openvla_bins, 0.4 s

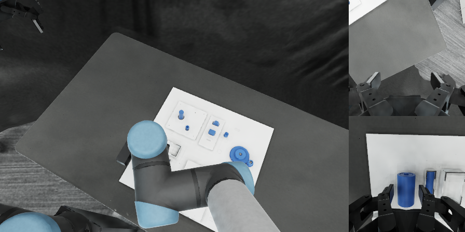R -53 165 723, 0 43 90, 44 -81 38, 44. L -344 -175 531, 0 44 90, -83 50 -25, 85. Camera 766, 0 -43 -90

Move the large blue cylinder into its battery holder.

128 128 128 128 128 128 133 128 128 128 128 128 128 254
